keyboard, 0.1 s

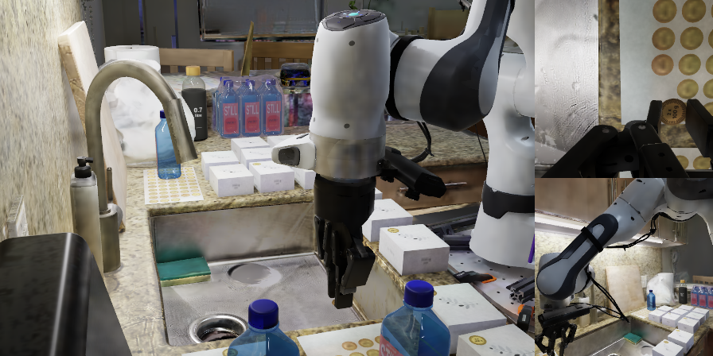R 94 376 653, 0 100 0, 26 0 -96, 18. Camera 459, 0 32 95, 100 0 0

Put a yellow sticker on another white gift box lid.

> x10
